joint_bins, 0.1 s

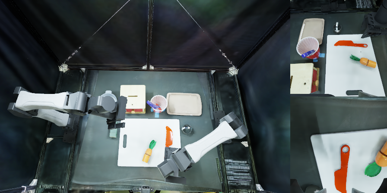R joints 28 115 98 -75 4 -53, -144 -134 109, 7 1 -100, 9 100 2, 48. L joints 0 76 80 -48 -1 0, -17 117 252, -3 -71 -70, -100 5 -1, 74. Camera -223 13 1041, 38 0 -93, 0 -100 0

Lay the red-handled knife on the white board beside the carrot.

128 127 127 129 128 127 167 128 128 128 128 128 128 255
